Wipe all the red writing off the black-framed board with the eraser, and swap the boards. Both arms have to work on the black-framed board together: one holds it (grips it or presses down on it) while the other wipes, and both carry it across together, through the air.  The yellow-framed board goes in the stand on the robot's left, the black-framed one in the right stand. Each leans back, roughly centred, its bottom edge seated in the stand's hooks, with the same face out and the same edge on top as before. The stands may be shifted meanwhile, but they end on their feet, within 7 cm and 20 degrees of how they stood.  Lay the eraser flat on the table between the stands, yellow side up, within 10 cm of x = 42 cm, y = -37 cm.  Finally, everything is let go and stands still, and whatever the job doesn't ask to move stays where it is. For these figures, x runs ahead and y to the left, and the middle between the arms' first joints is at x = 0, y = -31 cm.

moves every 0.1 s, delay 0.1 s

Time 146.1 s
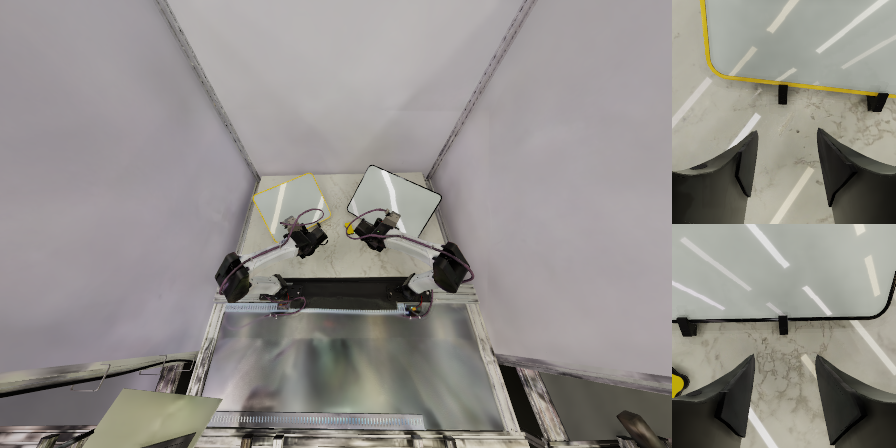C560 R552705359551554567580498440055 L443706353452555568579494561055

hold
hold
hold
hold
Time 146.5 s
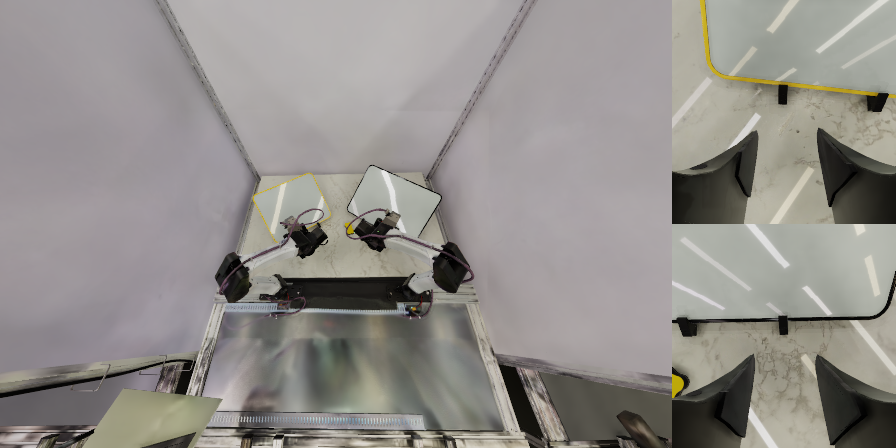C560 R552705359551554567580498440055 L443706353452555568579494561055

hold
hold
hold
hold
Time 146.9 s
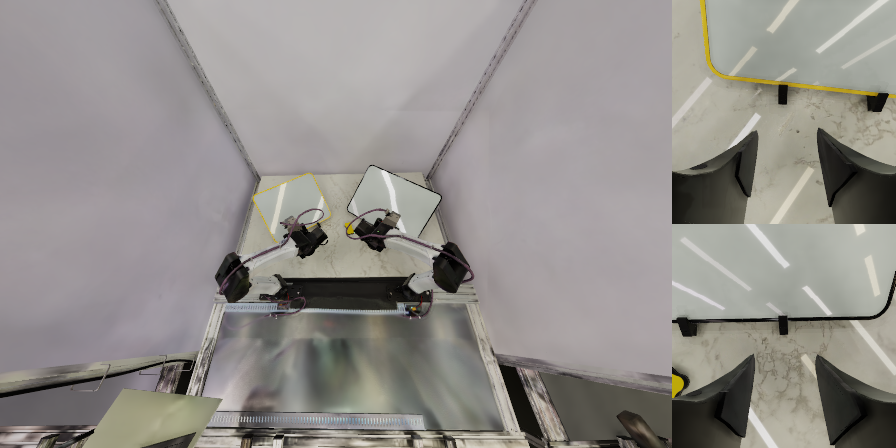C560 R552705359551554567580498440055 L443706353452555568579494561055

hold
hold
hold
hold
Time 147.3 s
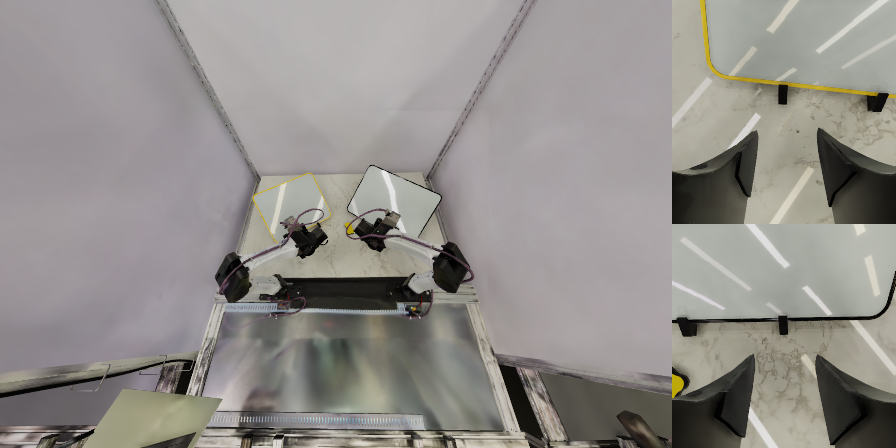C560 R552705359551554567580498440055 L443706353452555568579494561055

done
